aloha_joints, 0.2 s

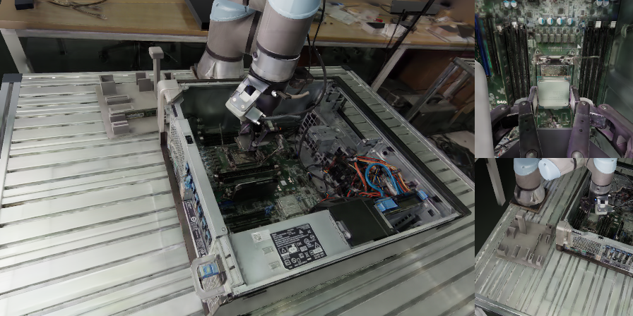R joints 56 -103 141 -130 -89 56, 339 -61 83, 0 0 -100, -100 1 0, 43. Camera 699 -318 486, -56 38 -73, 36 91 20
[0.978, -1.791, 2.467, -2.264, -1.553, 0.976, 0.52]

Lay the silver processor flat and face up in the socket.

[0.974, -1.720, 2.508, -2.376, -1.554, 0.973, 0.39]
